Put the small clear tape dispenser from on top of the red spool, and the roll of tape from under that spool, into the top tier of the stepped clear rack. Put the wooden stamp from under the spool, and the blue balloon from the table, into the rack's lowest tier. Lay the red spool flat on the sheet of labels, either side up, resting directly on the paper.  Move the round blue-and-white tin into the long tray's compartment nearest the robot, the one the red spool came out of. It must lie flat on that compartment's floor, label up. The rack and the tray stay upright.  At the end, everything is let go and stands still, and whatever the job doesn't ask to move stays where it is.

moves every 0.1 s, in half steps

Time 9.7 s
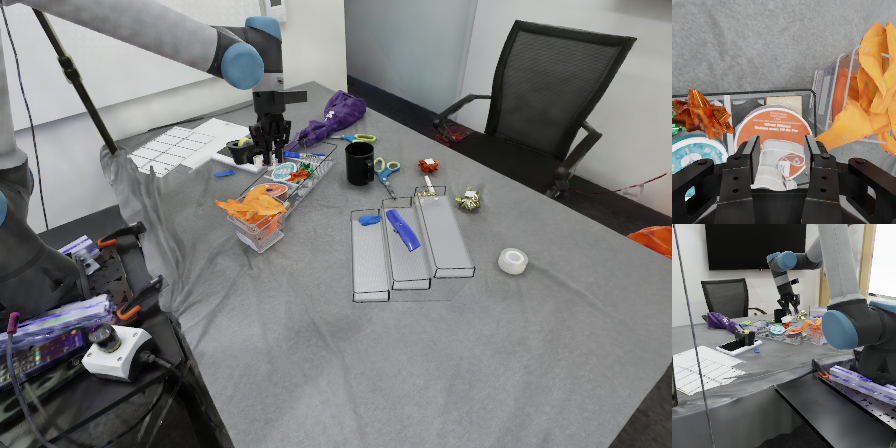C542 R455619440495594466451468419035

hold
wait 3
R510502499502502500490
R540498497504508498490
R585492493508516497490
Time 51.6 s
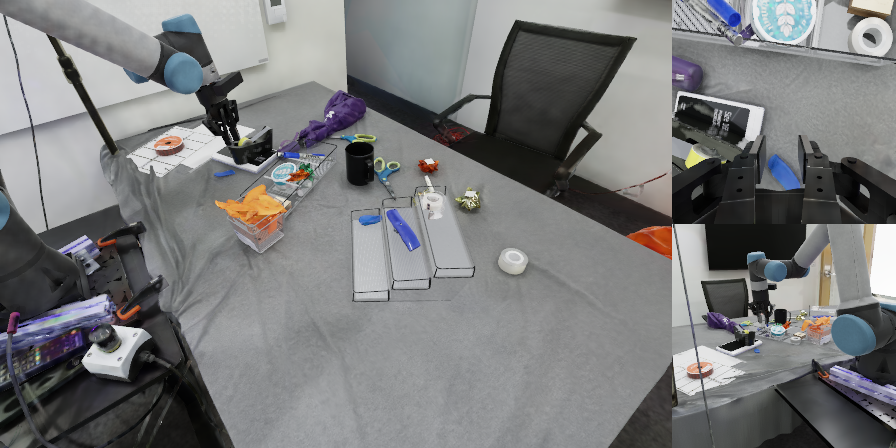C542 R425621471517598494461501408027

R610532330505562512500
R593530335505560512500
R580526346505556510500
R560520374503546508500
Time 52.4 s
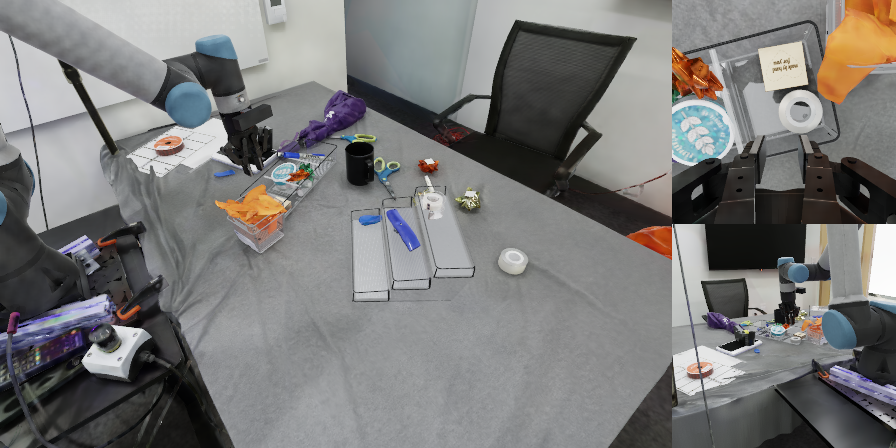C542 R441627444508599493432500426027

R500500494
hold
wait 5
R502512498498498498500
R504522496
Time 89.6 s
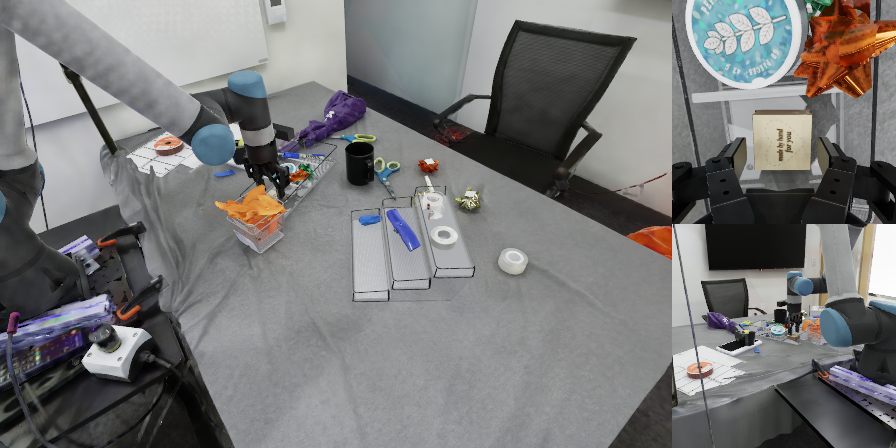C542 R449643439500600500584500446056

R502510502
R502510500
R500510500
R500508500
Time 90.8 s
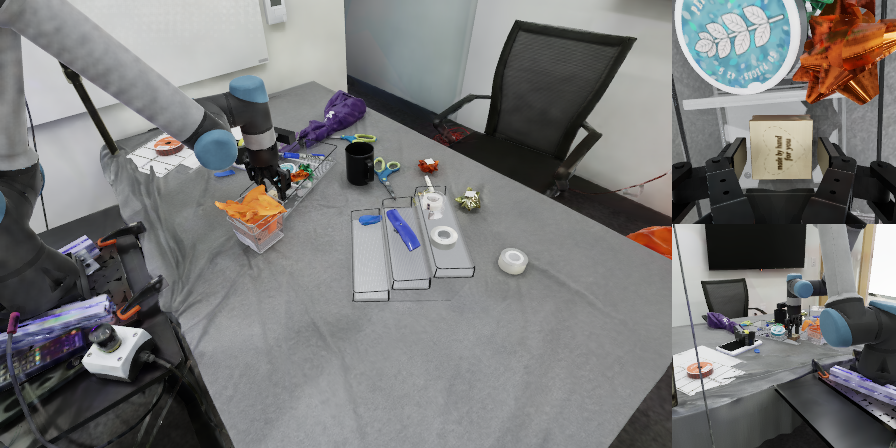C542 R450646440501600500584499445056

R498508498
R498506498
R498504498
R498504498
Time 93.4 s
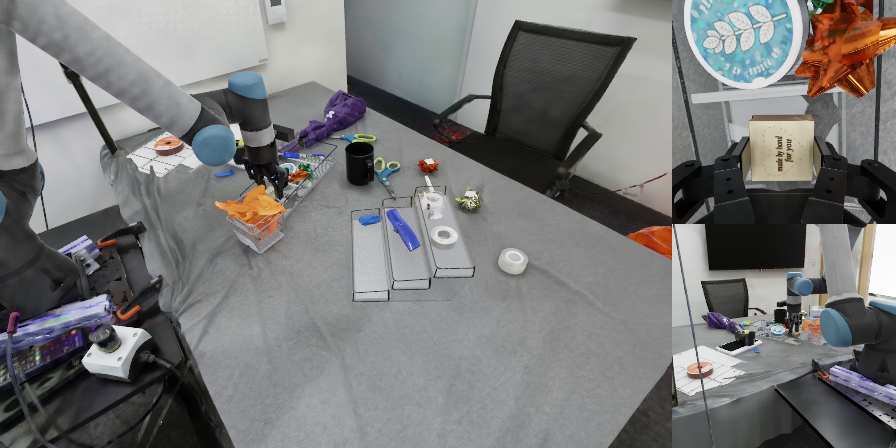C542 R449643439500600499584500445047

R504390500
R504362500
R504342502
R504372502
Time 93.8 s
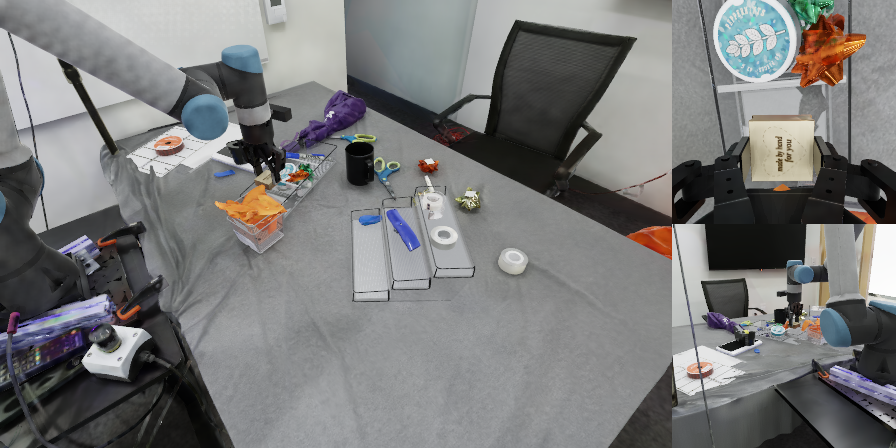C542 R449628439500600499584500445047

R502408502
R502444502
R502470502
R504484502
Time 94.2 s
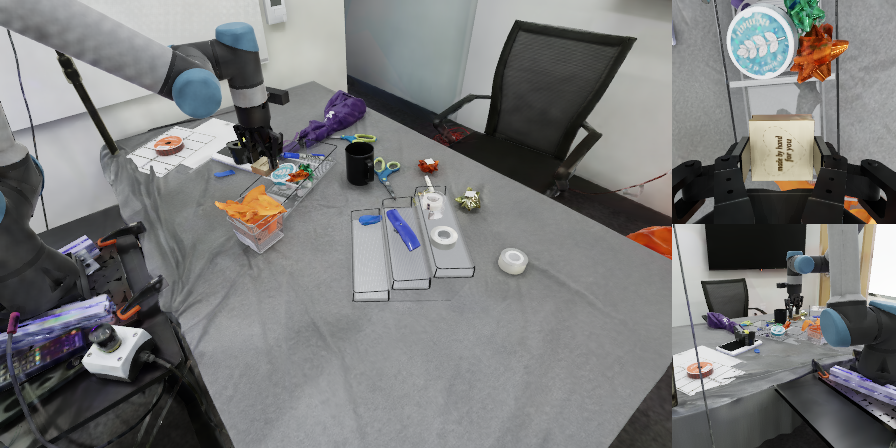C542 R449620439500600499584500445047

R504490502
R504494502
hold
hold
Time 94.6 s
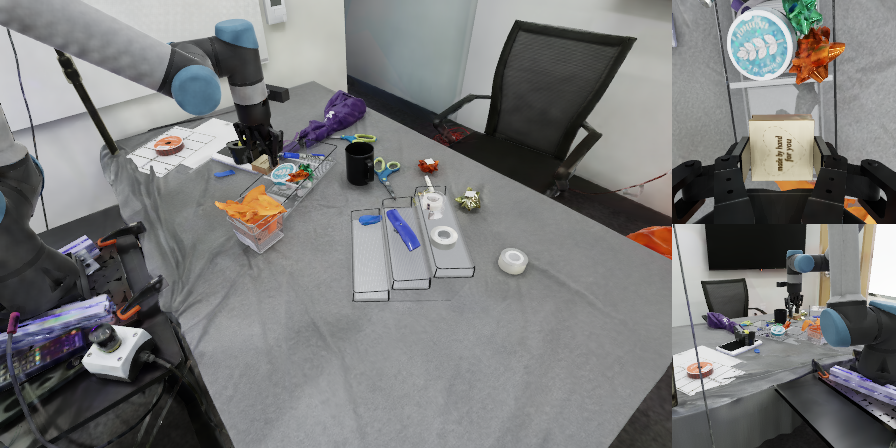C542 R450619439500600500584500445047

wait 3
R519502487500508500490
R574504456500530500490
R648506401500560500490
R722512331500594502490
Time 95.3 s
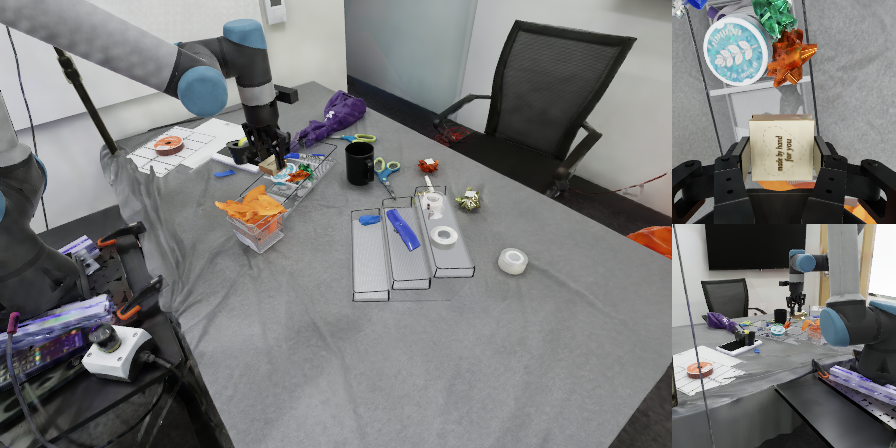C542 R458618435501600500577499436047

R695512347500584502490
R725518289502602502490
R666516333502578502490
R686522280502594500490
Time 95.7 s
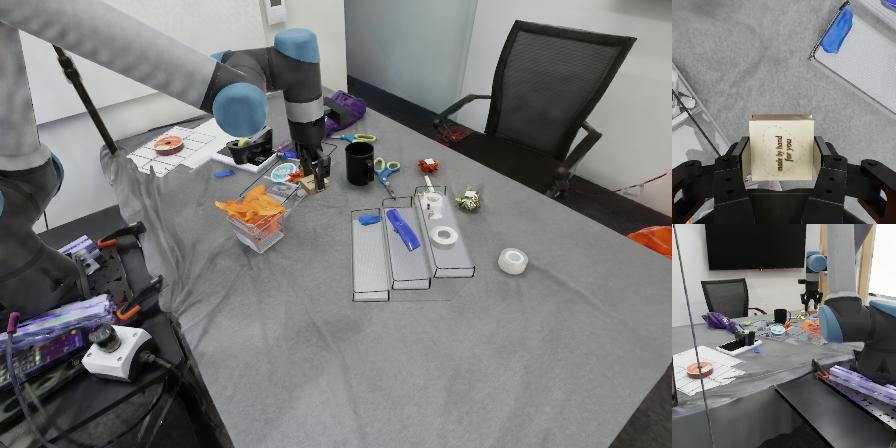C542 R483619414500600500547500412047

R636518328500570502490
R648524283500584502490
R639528270500584502490
R605524312500568502490
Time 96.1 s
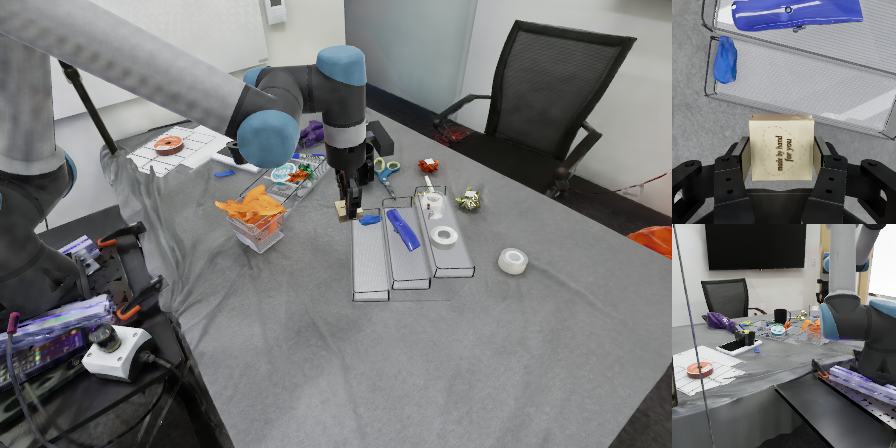C542 R501621390500600500515500401047

R581522340500556502490
R548518395500536502490
R527514436500522502490
R513510463500512500490
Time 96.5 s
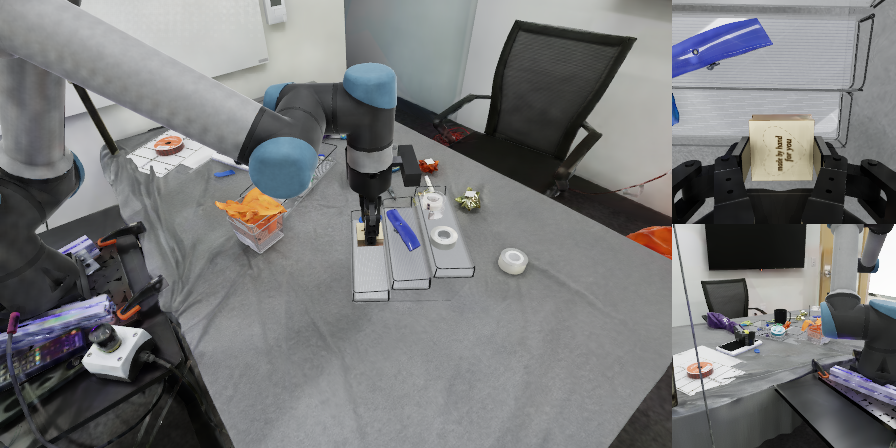C542 R509623375500600500497500400047

R506508480
R501508490
R498508494
R498508496
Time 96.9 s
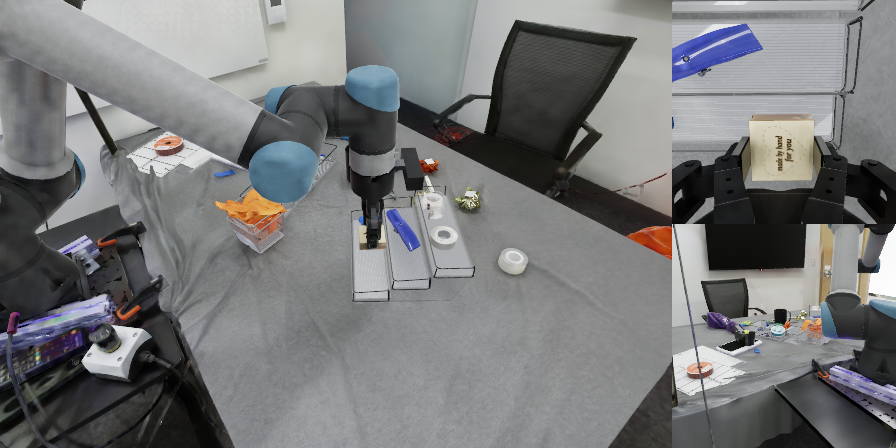C542 R510623373501600500495500400047

R498506498
R496506500
R498504500
hold
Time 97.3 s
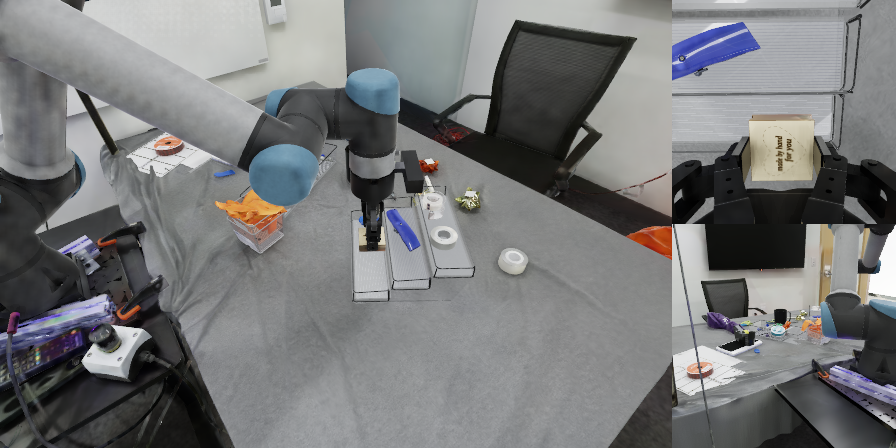C542 R510624373500600500495500400047

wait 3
R500508502
R500520502
R500530502
R500536502
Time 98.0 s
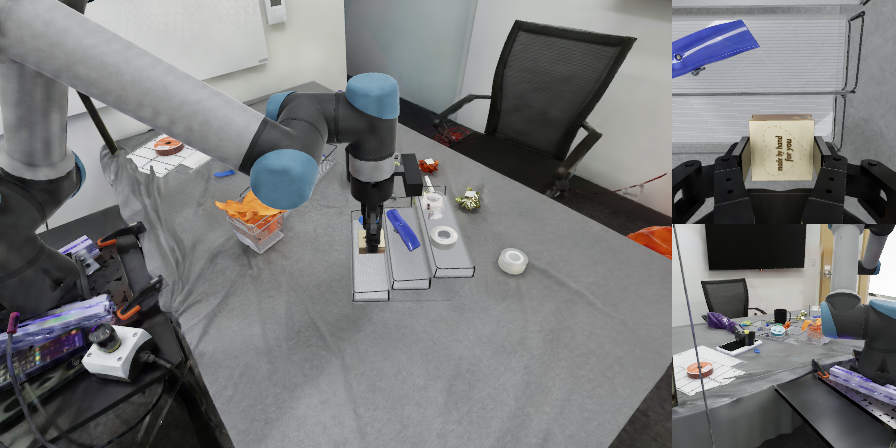C542 R510626373500600500495500400047

R500540502
R500542502
R502544502
R502544502
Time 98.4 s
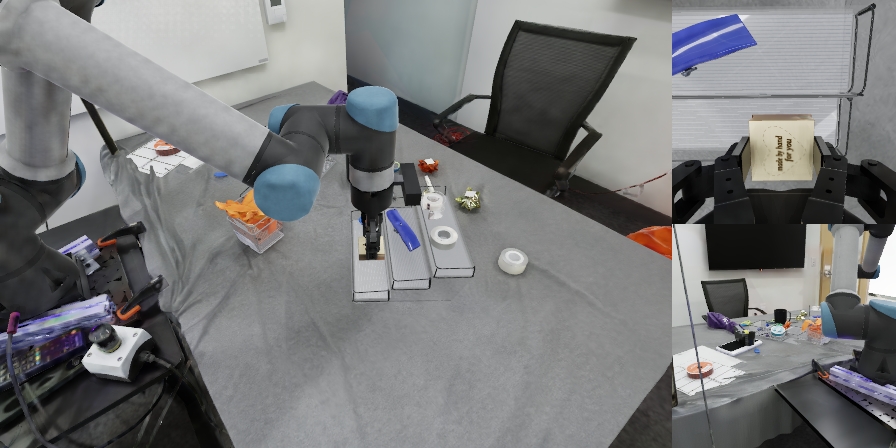C542 R510631373500600500495500400047

R502544502
R500544504
R500544504
R500544504
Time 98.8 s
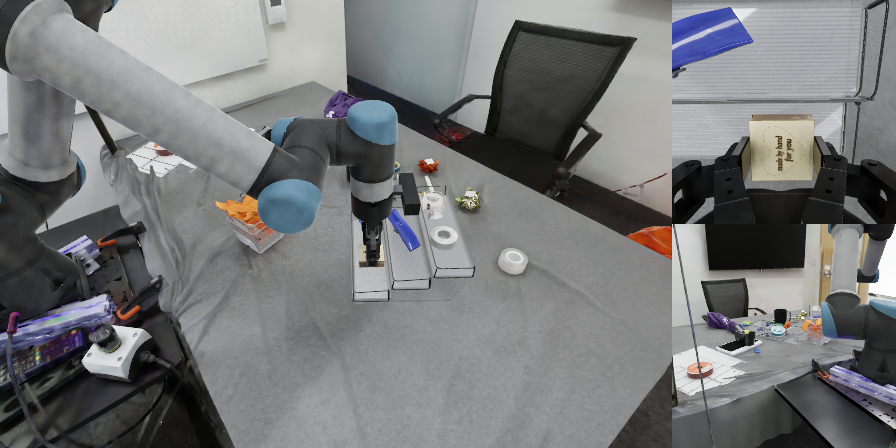C542 R510636373500600500495500400047

R500544502
R500544502
R500544502
R502544502
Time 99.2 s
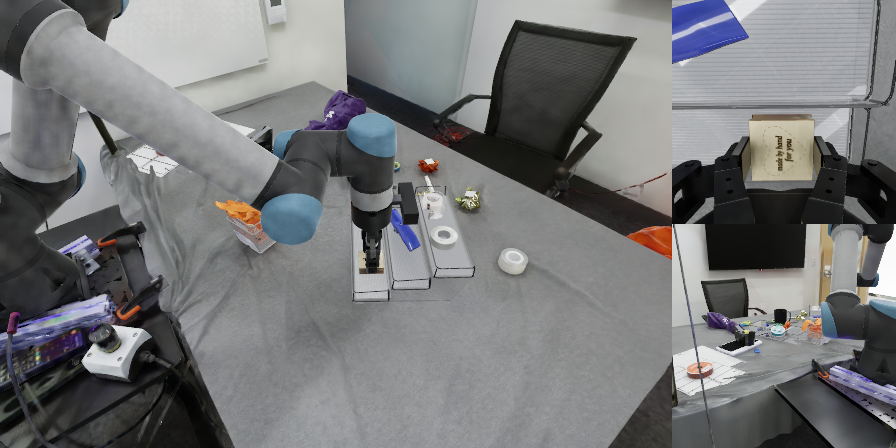C542 R510642373500600500495500400047

R502534504
R502522504
R500512504
R500506502
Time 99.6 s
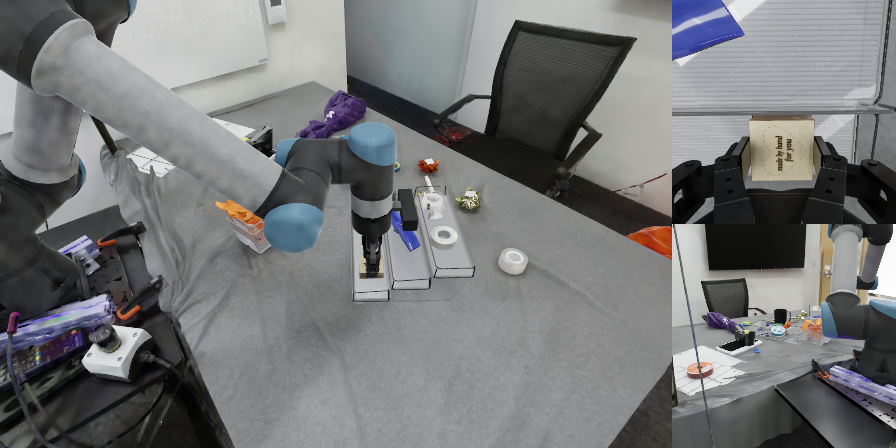C542 R510645373500600500495500400047

R500504502
hold
hold
hold
R500500502500500500514
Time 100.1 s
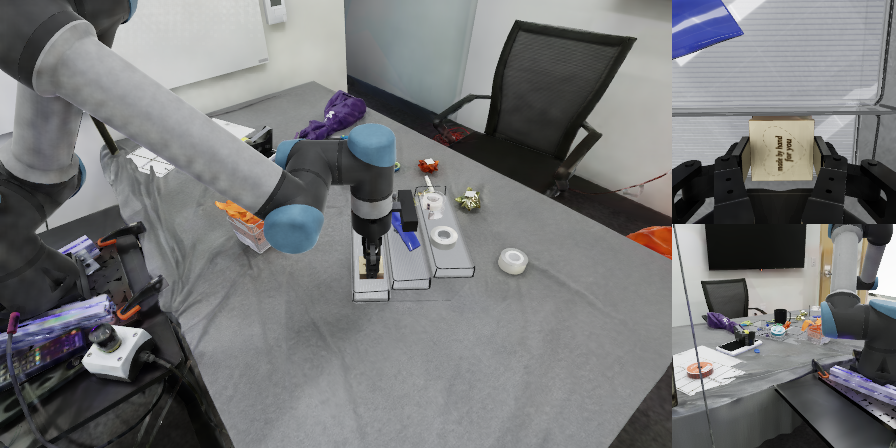C542 R510645373500600500495500400047

R500498502500500500512
R500498502500500500512
R500498502500500500512
R500498502500500500512
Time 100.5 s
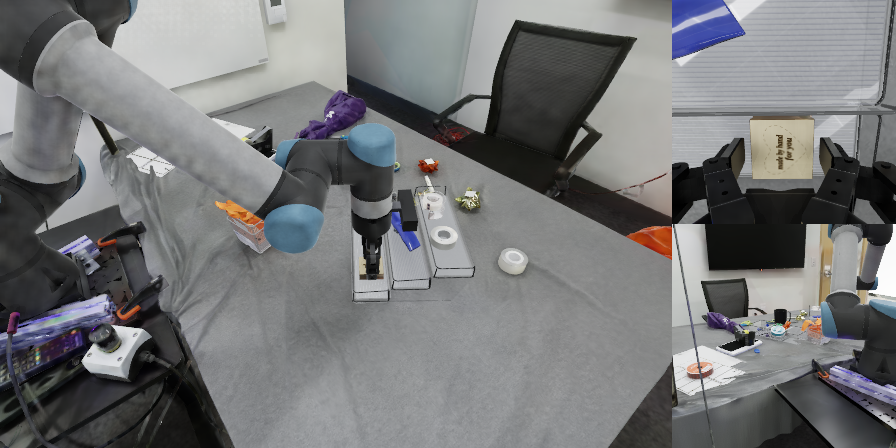C542 R510645373500600500495500400059

hold
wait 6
R502486500
R502474500
R502452498500500500527
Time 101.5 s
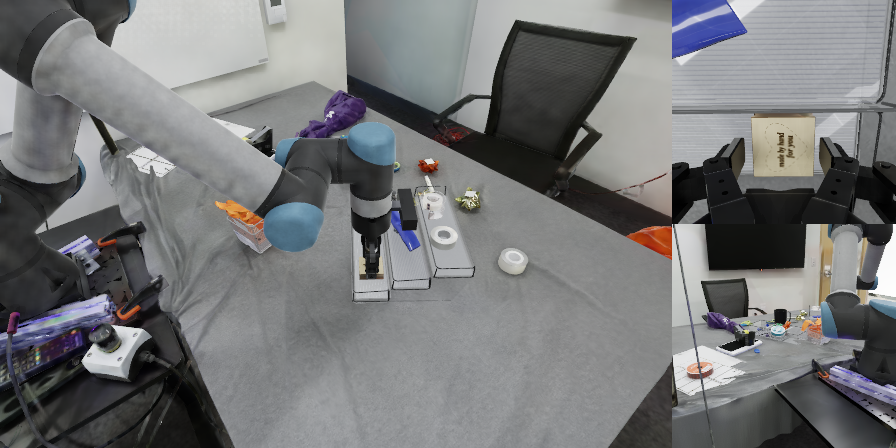C542 R509644373500600500495500400059

R502432498500500500527
R502408498500500500527
R502388498500500500527
R504366498500500500518
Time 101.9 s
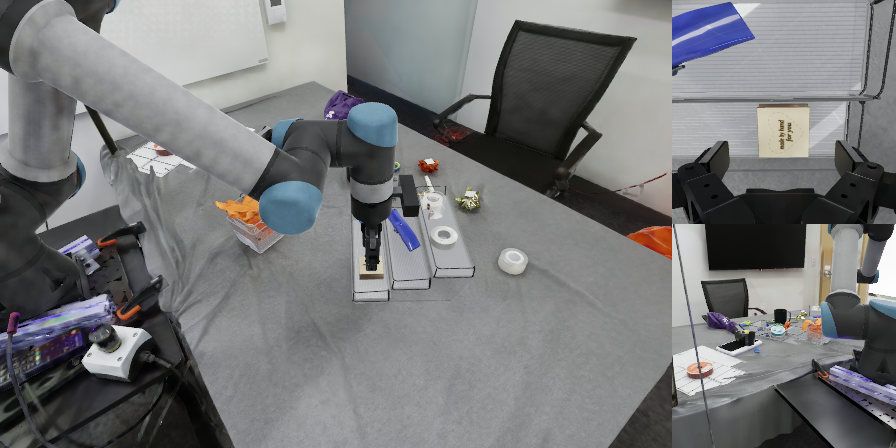C542 R509635373499600500495500400084

R504348498
R504378498
R502412498
R502446498
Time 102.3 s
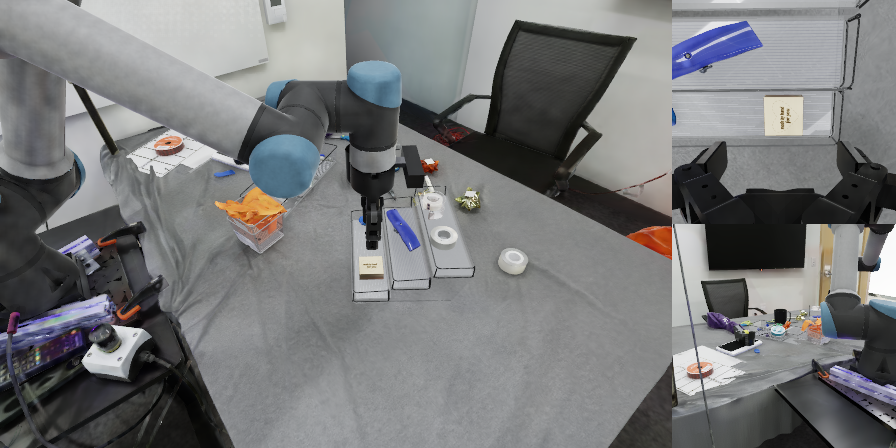C542 R509621373499600500495500400085

R502470498
R504484498
R504490498
R504494498
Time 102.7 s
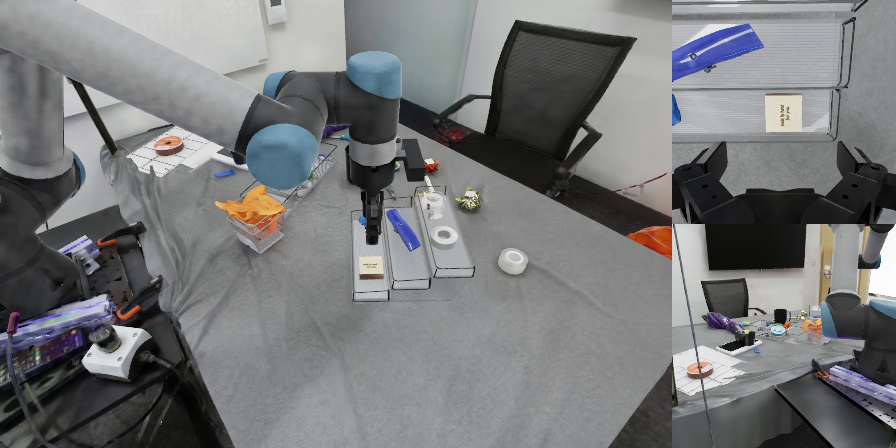C542 R509618373499600500495500400085

R502496498
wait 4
R500502506
R496504522500504500500
R492506548498510500500
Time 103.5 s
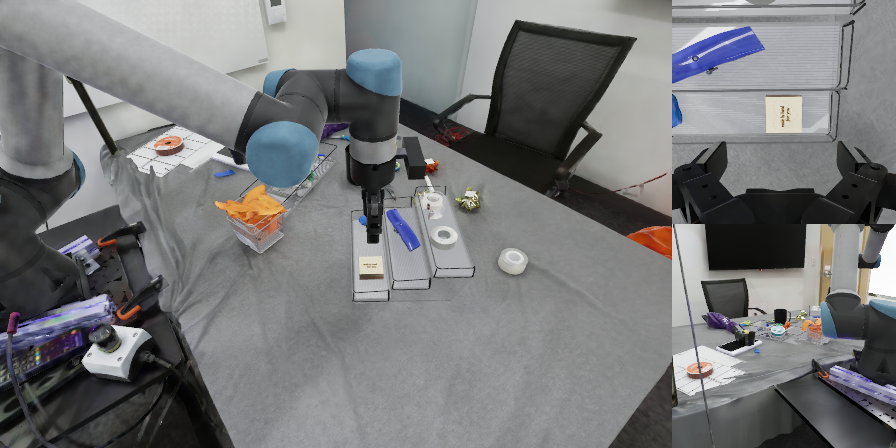C542 R510617374500600500495500400085

R488508579498516500500
R479510613496522500500
R469512642494526500500
R459514669494532500500
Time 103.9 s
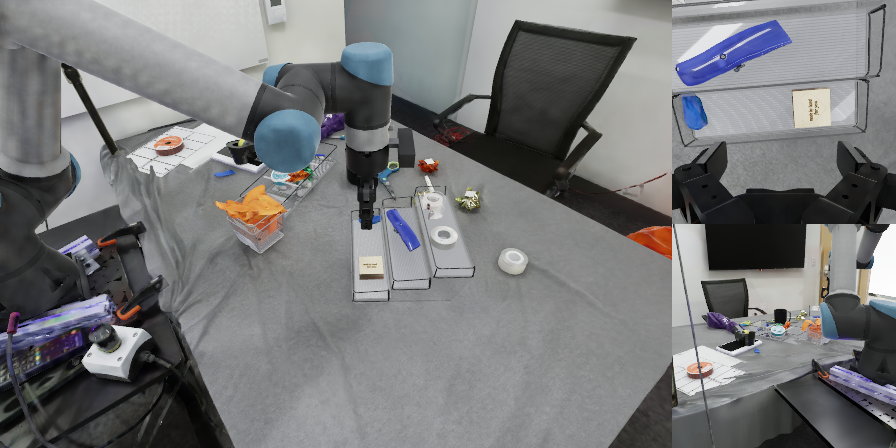C542 R508618386500600498486499401085

R447516690492536499500
R433518707492540497500
R421518718490544497500
R408520723490546495500
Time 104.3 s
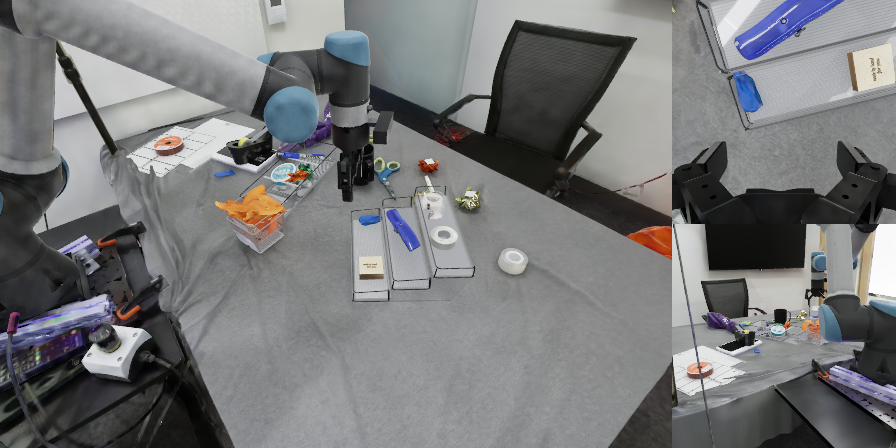C542 R501620410500600495470496405085

R396520722491546493500
R386518720493546491500
R379518711493546491500
R374518699495544490500
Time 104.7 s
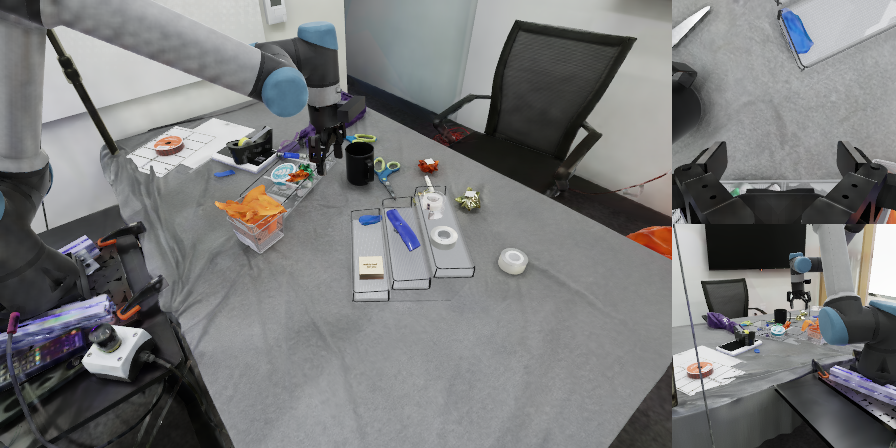C542 R489622436502600492452494412085

R373516683495542490500
R377516663495538490500
R384514643497534490500
R398512620497530492500
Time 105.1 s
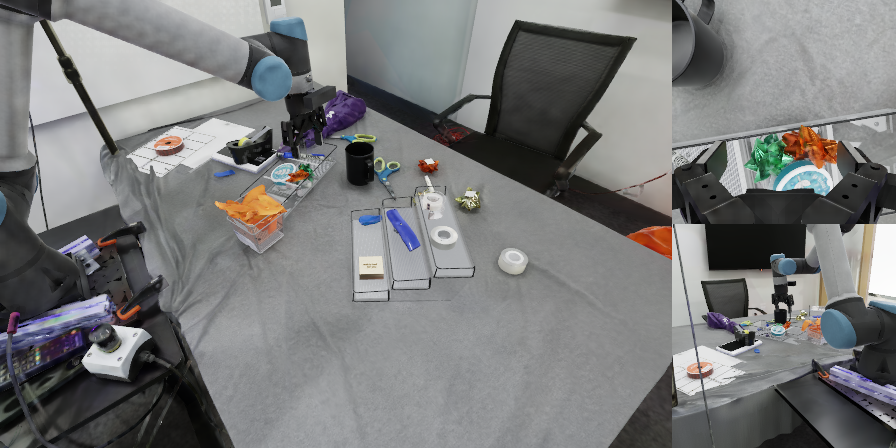C542 R475623457505599489438495422085

R414510596498524494500
R435508567498518496500
R456506543498512498500
R472506524498506498500
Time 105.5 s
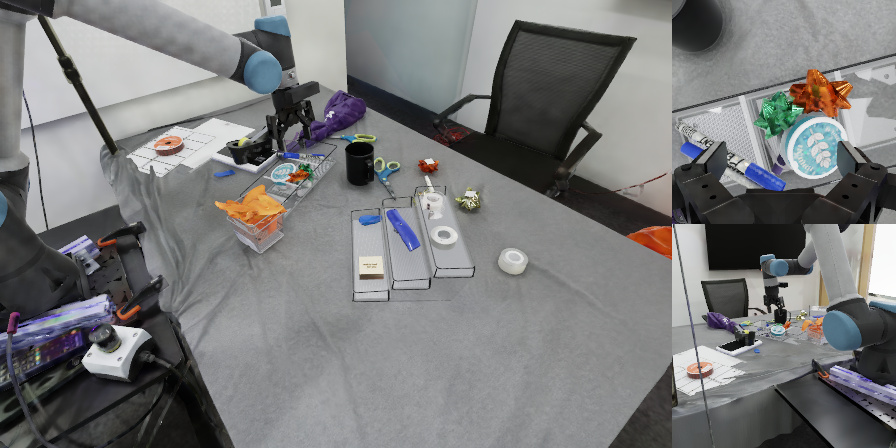C542 R467624466507599488432496427085

R483504511
R490504505
R492504501
R494504502
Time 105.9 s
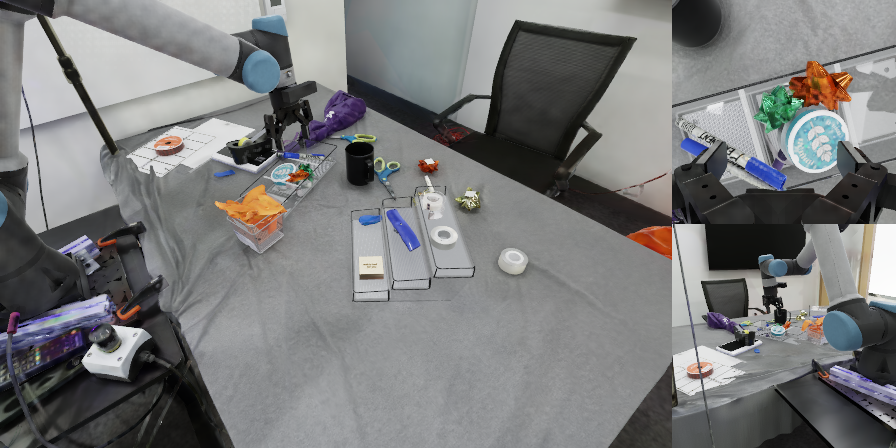C542 R466624467507599488431496428085

R494504500
R496502500
hold
hold
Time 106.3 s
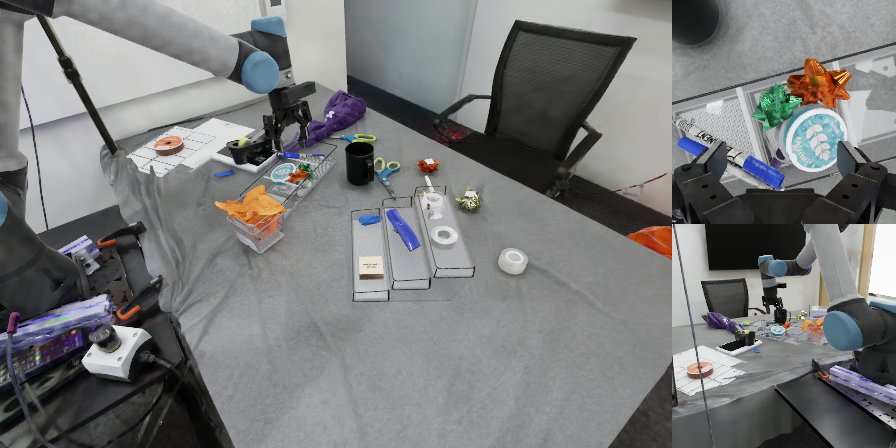C542 R465624467507599488431496428085

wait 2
R502510500
R502520500
R502532500
R500540500
R500546498
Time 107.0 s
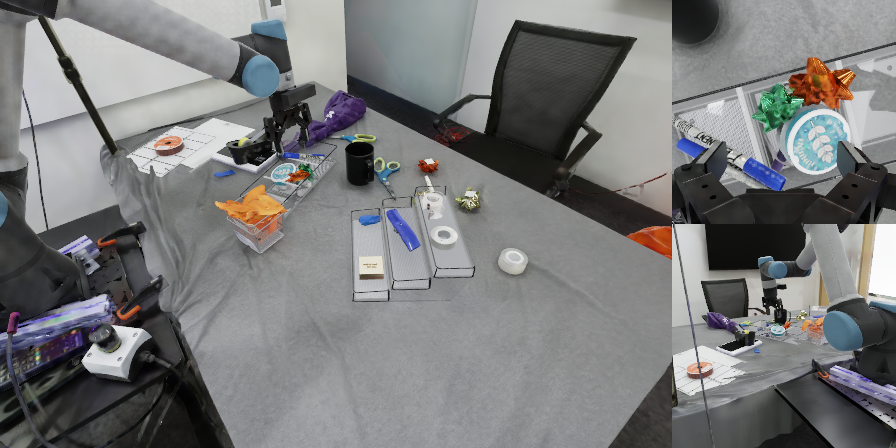C542 R465627467508599488431496428085

R498548498
R498540498
R498540498
R500538498
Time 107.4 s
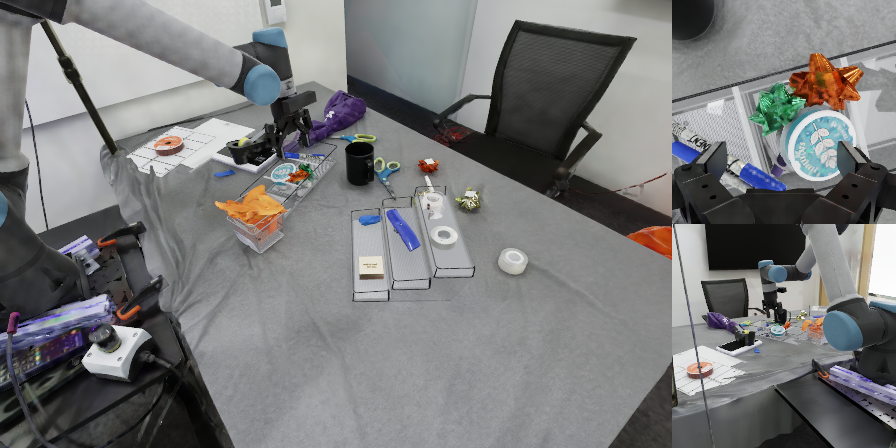C542 R465630467508599488431497428085

R500536498
R500536498
R500536498
R498534498
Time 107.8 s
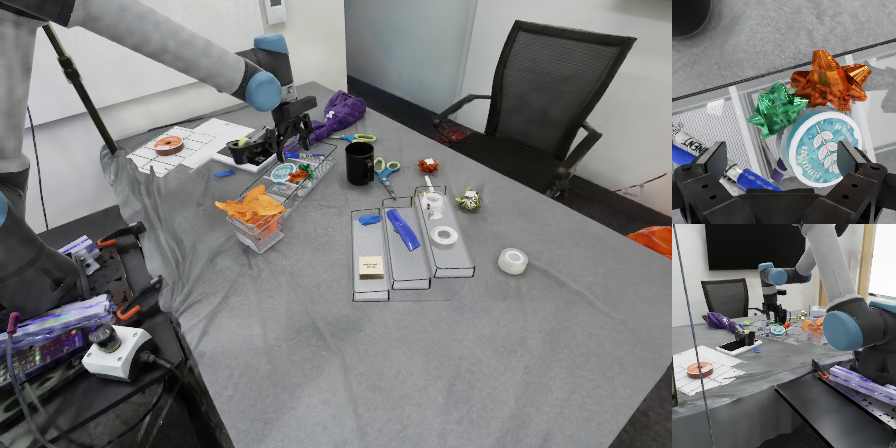C542 R465634467508599488431497428085

R498532498
R498530498
R500528498
R500526498
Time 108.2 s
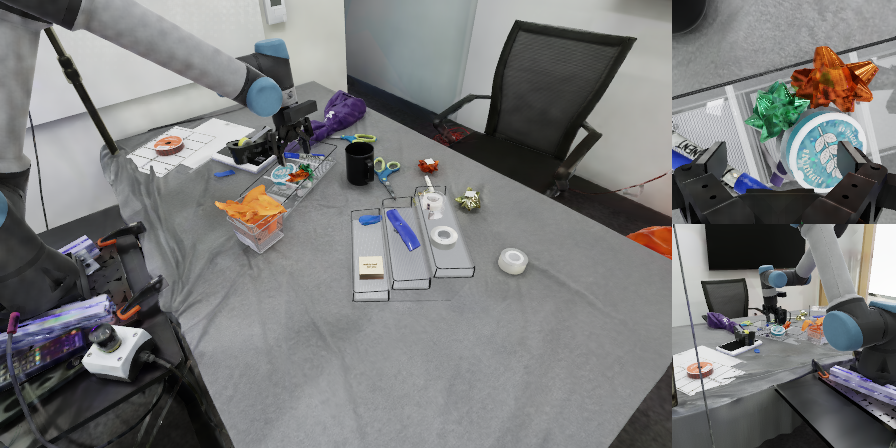C542 R465636467508599488431497428085

R500524498
R498524498
R498522498
R498520498
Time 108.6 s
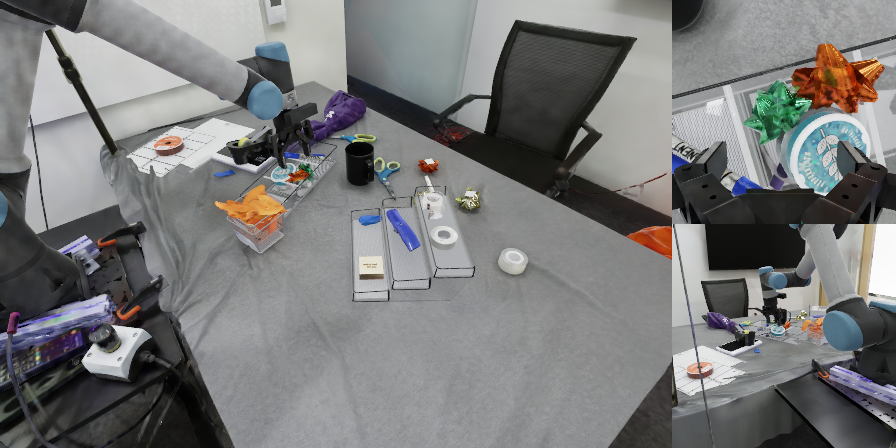C542 R465638467508599488431497428085

R498518498
R500518498
R500518498
R500518498
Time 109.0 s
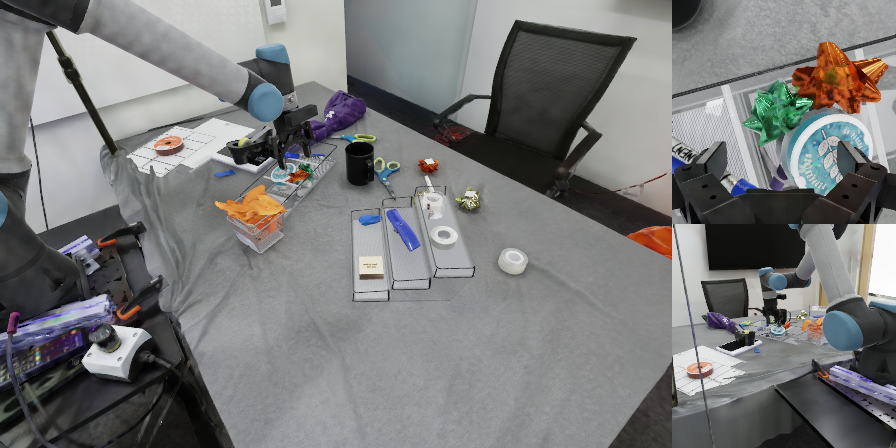C542 R465639467508599488431497428085

R500518498
R498518498
R498518498
R498518498
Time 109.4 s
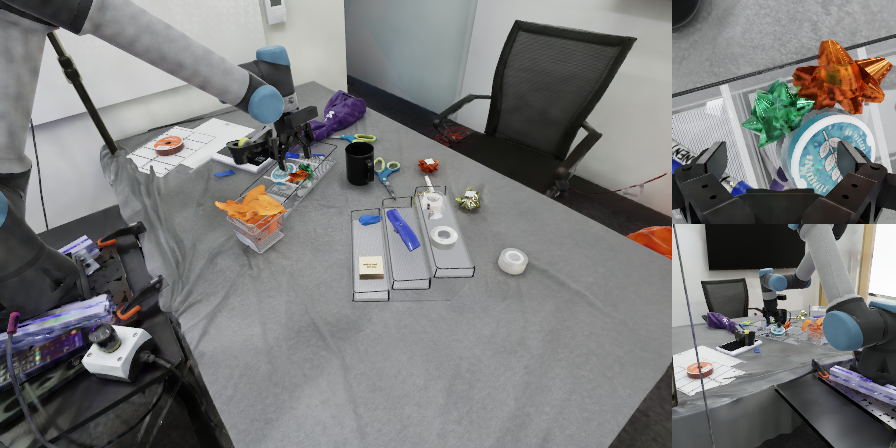C542 R465640467508599488431497428085

R498518498
R498518498
R500516498
R500514498
